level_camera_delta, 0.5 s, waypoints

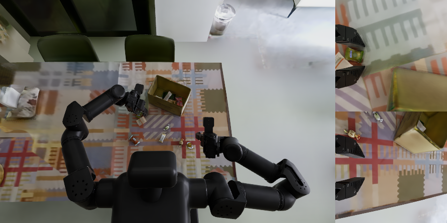R 223 1095 263, 5 90 43, 100 -5 0, 48. L -160 1224 436, 0 100 0, 96 0 -27, 46. Camera 1237, 1 94 34, 100 -1 0

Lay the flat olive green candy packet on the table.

R500500500500500500501 L499500500500500500483
